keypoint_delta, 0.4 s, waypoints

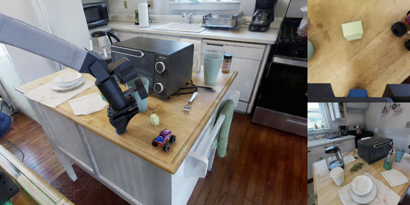R -137 405 468, 32 95 9, 25 1 -97, 29. Camera 423, -3 54 84, 100 5 0

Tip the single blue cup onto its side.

R500500500494501520505501478
